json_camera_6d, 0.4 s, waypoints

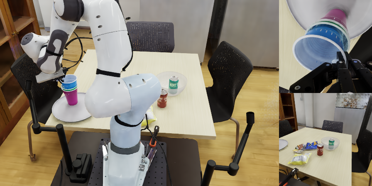R -435 -68 1354, 18 49 85, -94 34 0, 7. Camera 919, 0 -80 -60
{"arm": {"position": [-0.435, -0.068, 1.354], "rotation": [0.287, 0.802, -0.524, -0.941, 0.339, 0.004], "gripper": 0.007}}

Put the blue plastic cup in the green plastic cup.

{"arm": {"position": [-0.440, -0.063, 1.361], "rotation": [0.285, 0.805, -0.521, -0.942, 0.335, 0.002], "gripper": 0.031}}
